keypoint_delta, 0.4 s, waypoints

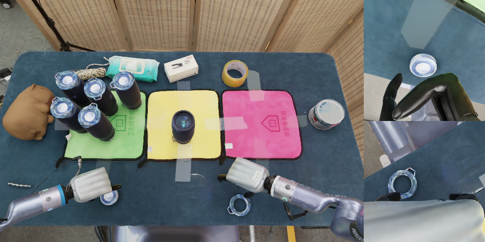R 168 779 65, -18 92 -36, -86 2 51, 79, tips -11 84 132, -20 148 143, -27 81 91, -40 84 74, -56 80 64. L -255 814 53, 15 93 -33, 91 0 42, 79, tips 21 79 134, 33 144 144, 34 79 85, 49 83 74, 61 81 59. Camera 865, 0 94 35, 100 0 0

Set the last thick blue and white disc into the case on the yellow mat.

R520531476512496493493496488t500500500i500499500 L500509491497499497505499501t500500500i500500500
